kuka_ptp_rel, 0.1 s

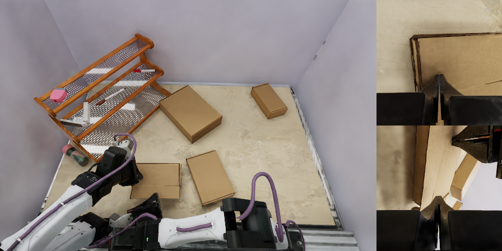R joints 93 120 84 -31 54 -29, 124 123 87, 79 27 -55, 52 19 83, 0. L joints -23 51 27 -26 2 -32, 208 190 67, 56 -28 -78, 1 -94 35, 0. Camera -89 -3 856, 56 1 -83, 3 -100 0

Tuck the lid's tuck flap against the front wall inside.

R: PTP_REL {A1 0.04, A2 0.46, A3 0.67, A4 -0.26, A5 0.02, A6 0.07}
